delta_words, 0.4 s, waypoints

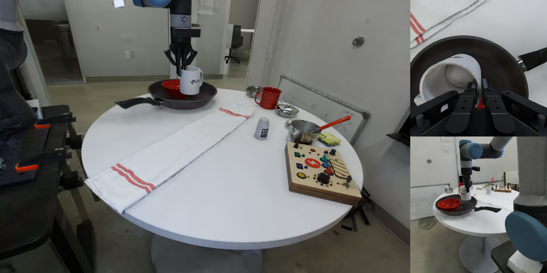R -83 206 841, 1 100 0, -92 0 -40, 7. Camera 361, 3 51 86, 100 -6 0

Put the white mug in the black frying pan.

R left 3 down 60 cw 1 close 6
